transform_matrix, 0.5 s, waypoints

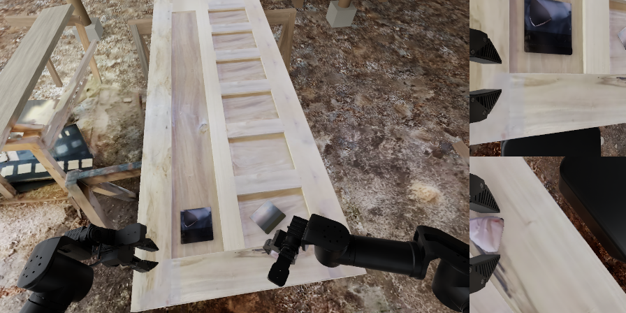R 388 -104 8, 0 0 -100, 59 81 0, 58. L 419 308 109, 1 -38 -93, -100 1 -1, 36. Camera 217 75 943, 54 -7 -84, -14 -99 0
right matrix: -0.808 0.589 -0.002 0.388 0.589 0.808 0.002 -0.104 0.003 0.000 -1.000 0.008; gripper: 0.058
left matrix: -0.010 -1.000 0.009 0.419 -0.926 0.005 -0.379 0.308 0.379 -0.012 -0.926 0.109; gripper: 0.036

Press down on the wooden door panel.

right matrix: -0.809 0.587 -0.001 0.388 0.587 0.809 0.002 -0.105 0.002 0.001 -1.000 0.010; gripper: 0.038
left matrix: -0.010 -1.000 0.009 0.419 -0.925 0.006 -0.379 0.308 0.379 -0.012 -0.925 0.109
